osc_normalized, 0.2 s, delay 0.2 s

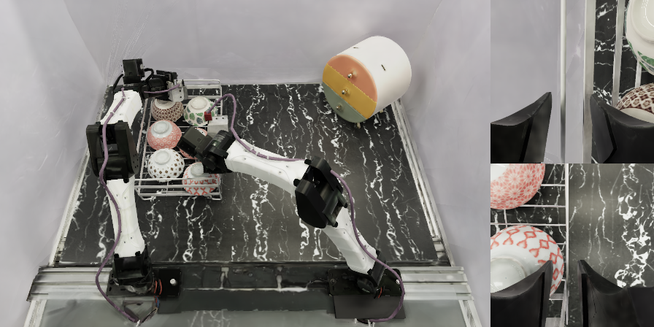R 324 100 109, 63 0 -78, 3 -100 2, 28. L 644 266 132, 61 -66 -44, -59 -1 -81, 41. Camera -194 8 960, 52 2 -85, 0 -100 -2

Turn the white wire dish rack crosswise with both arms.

[0.007, 0.001, -0.027, 0.000, 0.000, 0.000, 0.36, 0.015, -0.017, -0.011, 0.000, 0.000, 0.000, 0.08]
